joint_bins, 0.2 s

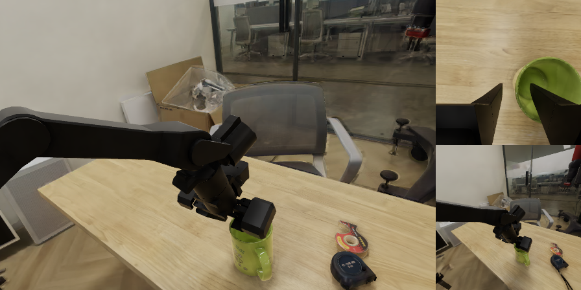R joints -13 142 114 -40 -6 -12, 548 -112 92, 38 1 -93, 0 -100 -1, 39. Camera 232 -336 479, 71 53 -47, 55 -83 -11

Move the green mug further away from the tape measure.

128 132 130 130 128 128 77
